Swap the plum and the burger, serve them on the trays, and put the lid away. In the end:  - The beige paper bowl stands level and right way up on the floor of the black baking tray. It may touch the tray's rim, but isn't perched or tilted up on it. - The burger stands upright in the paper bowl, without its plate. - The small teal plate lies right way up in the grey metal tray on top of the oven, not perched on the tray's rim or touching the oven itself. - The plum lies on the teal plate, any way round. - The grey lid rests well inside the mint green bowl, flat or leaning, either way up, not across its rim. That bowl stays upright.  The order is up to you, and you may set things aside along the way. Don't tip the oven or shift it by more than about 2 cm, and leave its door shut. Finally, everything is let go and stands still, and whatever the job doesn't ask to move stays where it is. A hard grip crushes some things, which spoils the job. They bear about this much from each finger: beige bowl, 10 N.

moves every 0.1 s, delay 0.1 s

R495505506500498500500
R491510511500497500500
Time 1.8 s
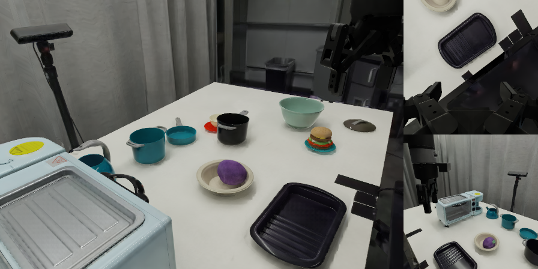C528 R561540356499600498596501528085

R481522524500493500500
R472533535500490499500
R461546548499486499500
R453556557499484499500
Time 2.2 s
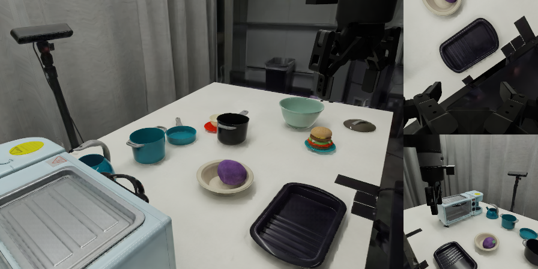C528 R557544361499600498594501533085

R447562564499482499500
R444566568500481499500
R443569570500481499500
R443571570500481499500
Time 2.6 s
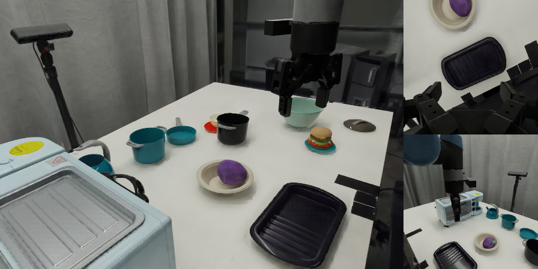C528 R543559379500600498588501548085

R442571570500481500500
R442571571501481500500
R444566568501481500500
R447562565501482500500
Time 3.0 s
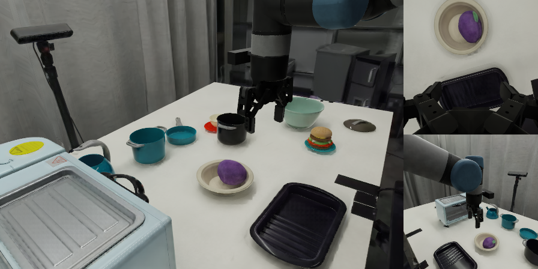C528 R531573394501600498581500559085

R456558553501485500500
R465555542501488501500
R477546528501492501500
R486539517501495500500
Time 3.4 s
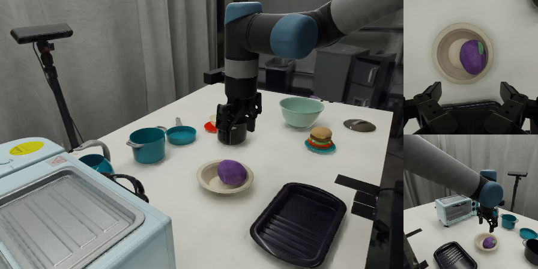C528 R520587408500600500572500569085

R492527508
R496517504
R498510501
R499506500
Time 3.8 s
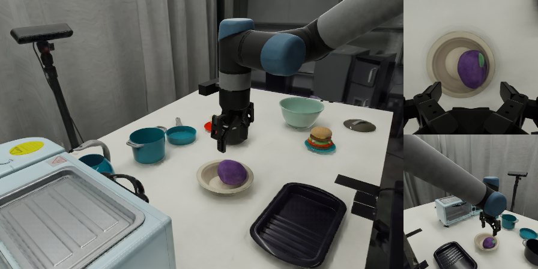C528 R517594411500600501570500571085

R500504499
R500503499
R500503499
R500502499
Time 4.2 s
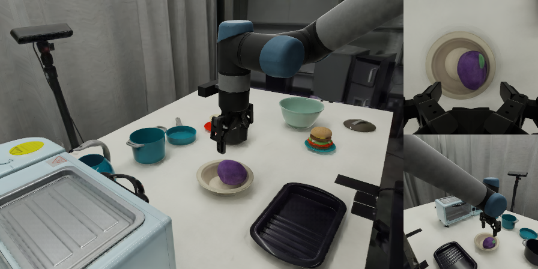C528 R517595411500600501570499572085

hold
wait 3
R499507500503500497500
R498514499506500494500
R498530500509500491500
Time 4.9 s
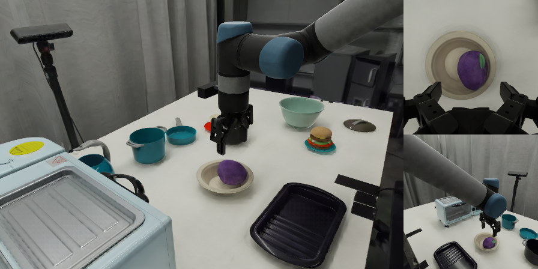C528 R517596411502600502570498572085

R498543500512500488500
R500549502510500490500
R501551503508500492500
R502543503505500495500
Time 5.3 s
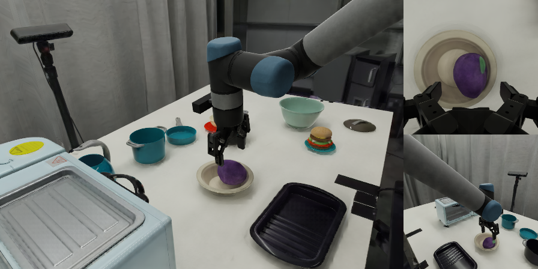C528 R516606411510599510569486571085

R503535503503500498500
R503524502501500499460
R502515501501501500460
R502508500500501500460
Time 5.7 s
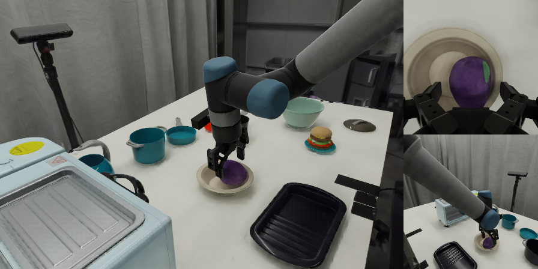C528 R517613412512598512568483571085

R502504500
R501502500500500500460
R501502500500500500475
R501501500500500500479
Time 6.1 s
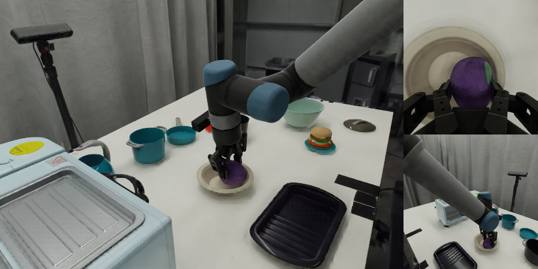C528 R517614412512598513569482571051

R501501500500500500479
R501500500500500500479
hold
R500491500
R500482500
R497469500
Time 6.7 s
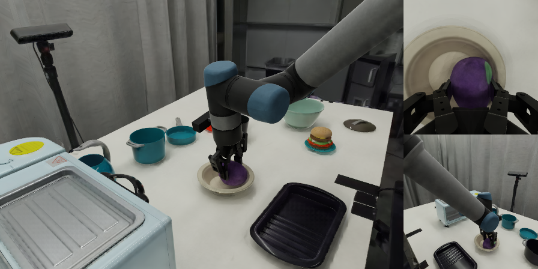C528 R517615412512598512569482571051

R494458500500499500490
R478459497500495500490
R464464493500491501490
R440469487501485501490
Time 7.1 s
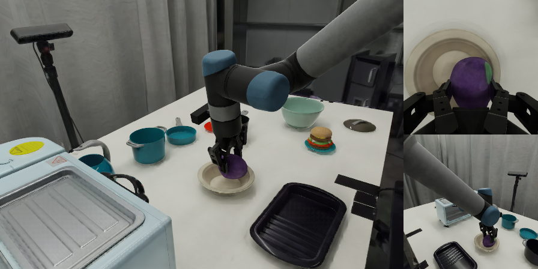C528 R516608411513598512568483571051

R421473483501480502490
R407485477501477501490
R398496473500475501490
R403508472500476500490
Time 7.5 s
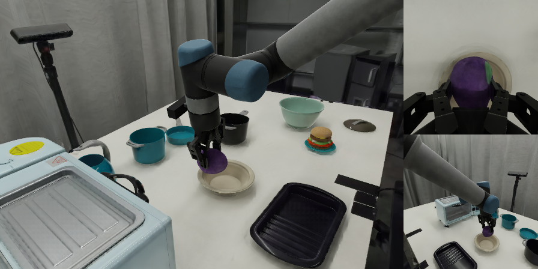C528 R497602408510598514555483582051

R409516473500478500490
R428526478500482500490
R446533483500487500490
R465532488500491500490
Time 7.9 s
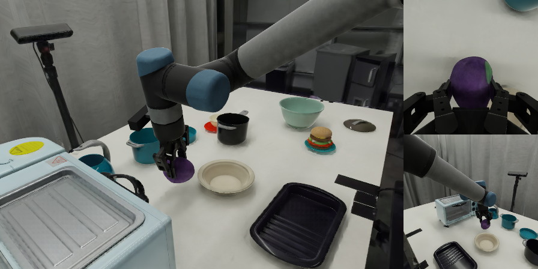C528 R479606403508598516541483589051

R478529493500495500490
R487520496500497500527
R492512498500499500527
R495506498500499501527
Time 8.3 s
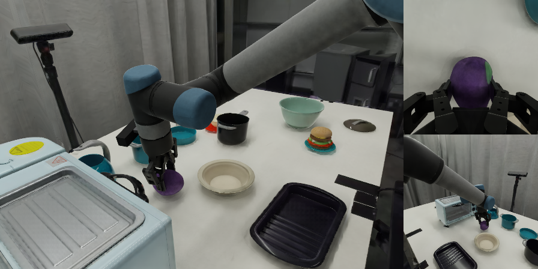C528 R472614401507598516536483592051

R496502499500500501527
R497500499501500501519
R497500499
R498500499
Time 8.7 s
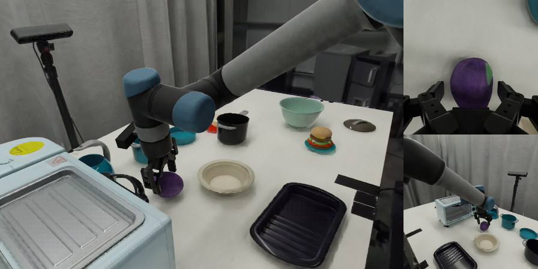C528 R472614401507598516536483592078

hold
hold
hold
hold
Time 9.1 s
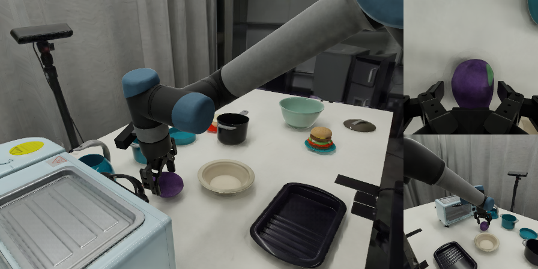C528 R471614400507598517536482592078

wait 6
R500490500
R500481500
R500465500500500500460
R500450500500499500460
R508448496505496499460
R516451492509492498490
